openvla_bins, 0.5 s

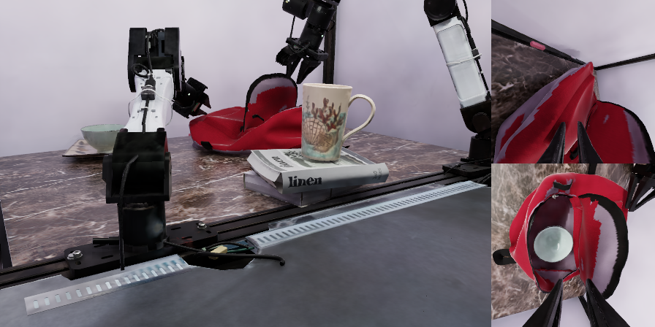R 133 -235 1180, -33 81 48, -72 -54 42, 33. L -117 -158 1260, 44 26 86, 53 -84 -2, 18. Camera 269, -1 -97 -25

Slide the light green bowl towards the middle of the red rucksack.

128 128 128 128 128 128 92 136 118 87 182 145 181 49
